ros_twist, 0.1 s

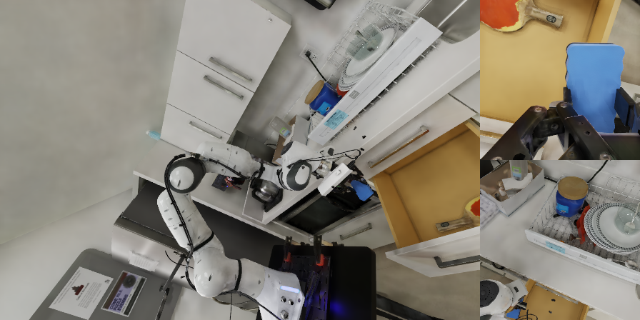R 432 -223 -46, -2 -1 -100, -49 87 0, 47. Camera -13 -764 542, 50 85 -15, 31 -34 -89

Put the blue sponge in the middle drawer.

twist: {linear: {x: 0.047, y: -0.131, z: -0.250}, angular: {x: -0.05, y: 0.01, z: -0.66}}
gripper: {position: 0.007}
